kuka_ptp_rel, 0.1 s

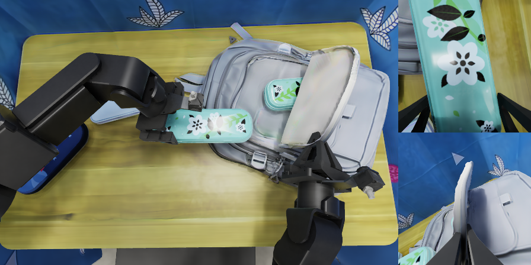R joints 1 6 -4 -118 -24 -23 33, 437 -294 182, 96 -17 -20, -24 -88 -42, 5. L joints 64 -11 -74 52 74 -58 -70, 473 -17 107, -23 -38 -89, -97 13 20, 82. Camera 354 -90 644, 19 4 -98, 4 -100 -4

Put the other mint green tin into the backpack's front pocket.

R: GRIP(0.0)
L: PTP_REL {A1 0.07, A2 2.62, A3 0.01, A4 -2.79, A5 -1.20, A6 0.06, A7 1.14}
L: GRIP(41.8)
